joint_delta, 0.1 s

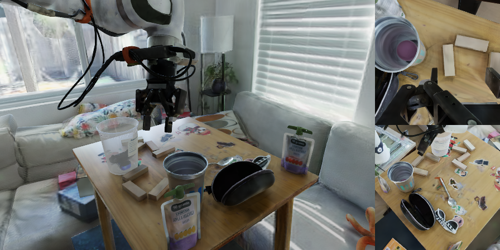R joints 27 1 -21 -99 -10 79 -6, 466 0 158, -36 -21 -91, -24 96 -13, 65. Camera 128 -458 398, 64 66 -38, 71 -70 -3

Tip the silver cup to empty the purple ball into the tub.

R451733487724497328346523
